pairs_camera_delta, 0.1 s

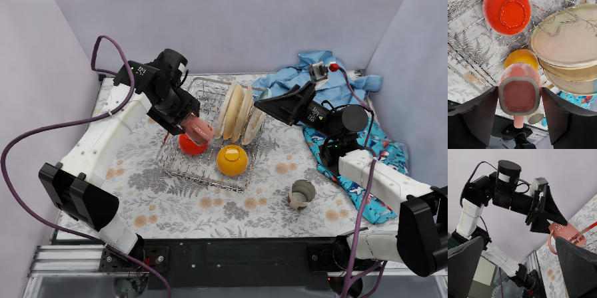R 90 -110 632, -87 -50 -6, 4 -18 98, 91. L -102 -78 752, 7 12 99, 63 -78 6, 56. Camera 849, -2 -51 -86

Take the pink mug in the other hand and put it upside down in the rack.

R: grip=+1 | L: position x=-33 y=+20 z=+6 rotation rx=+3.5 ry=-14.8 rz=+10.0 grip=-19
